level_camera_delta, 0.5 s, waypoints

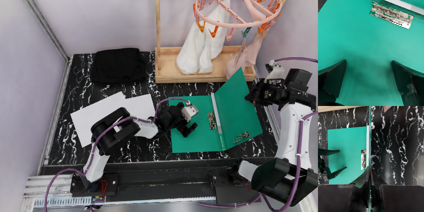R 365 672 404, -24 69 69, 96 28 5, 1. L 141 879 388, 78 47 41, 46 1 -89, 91. Camera 899, -1 88 48, 100 1 0

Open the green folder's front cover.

R500499499500501500499 L497516493497505503501
